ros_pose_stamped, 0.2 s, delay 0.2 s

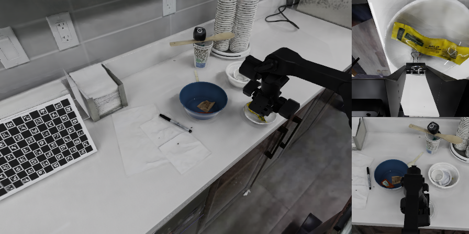R 443 -61 33, -2 -38 -92, 100 3 -3, 29. Camera 210 570 605, 53 -43 -74, -62 -78 1
pose: {position: {x: 0.4431, y: -0.0606, z: 0.0330}, orientation: {x: 0.680, y: 0.707, z: -0.146, w: 0.127}}
gripper: {position: 0.0288}

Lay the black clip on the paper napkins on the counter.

pose: {position: {x: 0.4385, y: -0.0706, z: 0.0430}, orientation: {x: 0.683, y: 0.705, z: -0.141, w: 0.128}}
gripper: {position: 0.0221}
